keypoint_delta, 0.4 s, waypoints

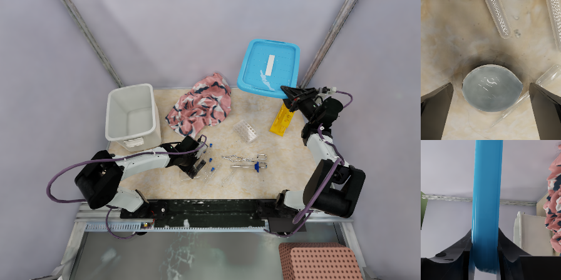R 276 528 517, -41 -8 91, -2 100 8, 17. L -134 833 306, 23 94 26, 72 1 -70, 88. Camera 859, -3 87 48, 100 3 0

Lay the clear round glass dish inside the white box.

R500500500500517501500484499 L500500500473499528530500473
